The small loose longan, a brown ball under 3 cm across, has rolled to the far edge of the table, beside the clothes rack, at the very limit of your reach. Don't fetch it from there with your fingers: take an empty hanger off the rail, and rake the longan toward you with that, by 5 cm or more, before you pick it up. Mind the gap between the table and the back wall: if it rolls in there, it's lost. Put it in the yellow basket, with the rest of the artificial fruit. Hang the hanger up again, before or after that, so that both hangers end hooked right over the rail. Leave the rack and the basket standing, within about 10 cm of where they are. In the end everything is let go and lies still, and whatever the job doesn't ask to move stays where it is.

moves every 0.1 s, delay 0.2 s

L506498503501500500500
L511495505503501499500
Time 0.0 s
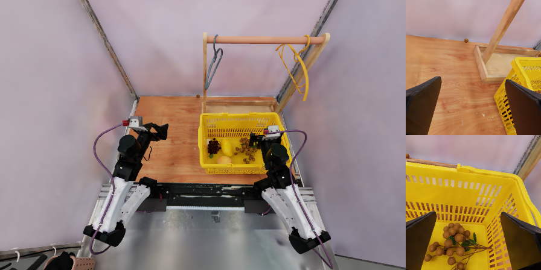C559 R571669355501506600599485500089 L445656360526500597592471476089

L523490512506501498493
L530484518509500497493
L529480519511498496495
L528475521513497496494
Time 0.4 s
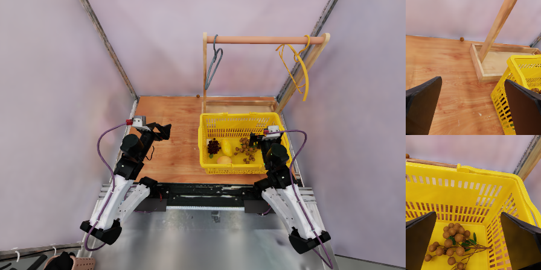C559 R571669355501506600599485500089 L450656361530500595591470472085

L525469522516495494494
L528464522517496493495
L520469516515496494500
L520469515515497494494
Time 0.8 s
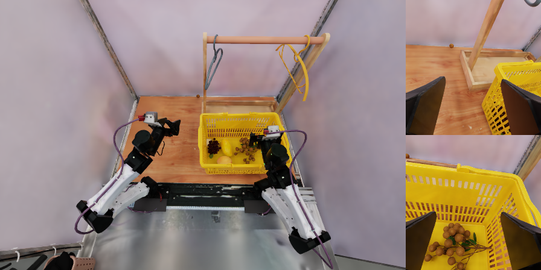C559 R571669355501506600599485500089 L463654367532492594590471467077

L522466515516497493494
L529462516517499492500
L523467512514499493500
L523464512514499493494
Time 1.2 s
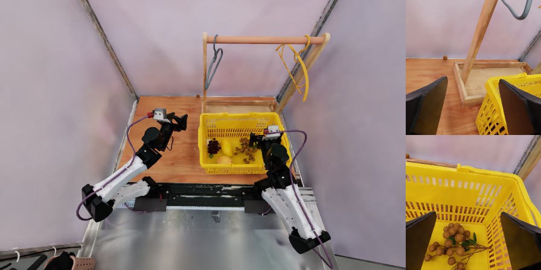C559 R571669355501506600599485500089 L472651373532484593589472465072

L523454511517499491494
L529445512519500490500
L524453510516500491500
L520458508515500492495
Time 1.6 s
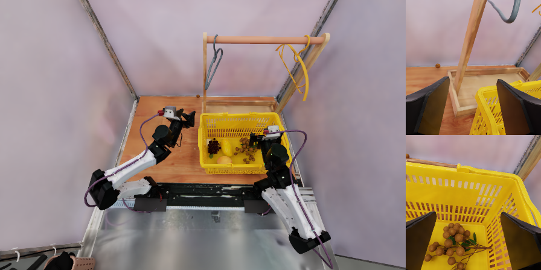C559 R571669355501506600599485500089 L481651378533479592589474463066

L515458505514499492495
L515458505514499492500
L515462505512500493500
L512466503510500494500
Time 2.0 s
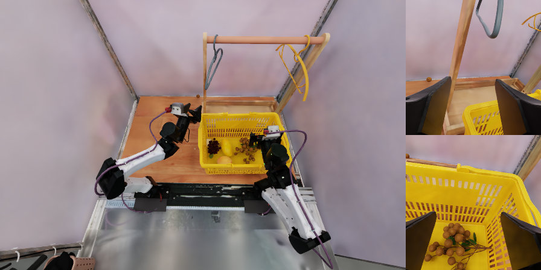C559 R571669355501506600599485500089 L489646382532470590588474460062

L509468502509500494500
L506471499508500494500
L505473499507500495500
L505475499507500495500
